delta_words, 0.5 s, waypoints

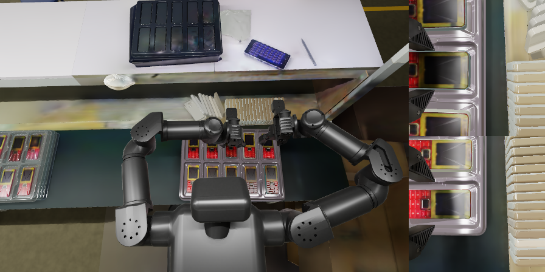R 313 1024 341, 0 100 0, 100 0 -1, 68. L 127 1064 342, 1 100 0, 100 -1 -1, 60. Camera 1144, 0 94 35, 100 1 0

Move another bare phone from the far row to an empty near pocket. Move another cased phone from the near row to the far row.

R right 0 ccw 1 open 1 L right 1 down 3 tipaway 0 open 15
